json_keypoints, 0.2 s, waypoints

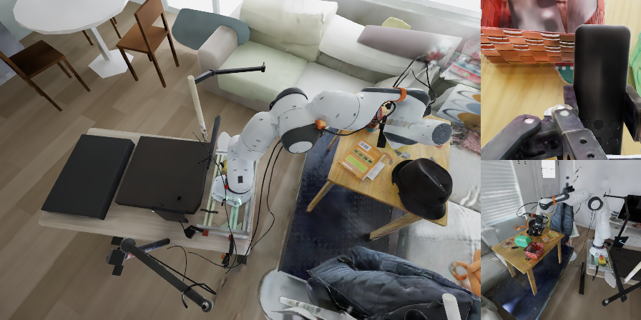R 636 286 653, 1 66 -75, 100 -2 0, 35. Camera 68 -441 1499, -7 47 -88, 99 15 0
{"arm": {"points": [634.6, 206.5, 742.8, 608.3, 286.4, 653.0, 663.0, 285.4, 652.7]}}

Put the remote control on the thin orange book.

{"arm": {"points": [608.2, 199.7, 762.6, 604.4, 264.3, 661.1, 624.1, 260.5, 659.9]}}
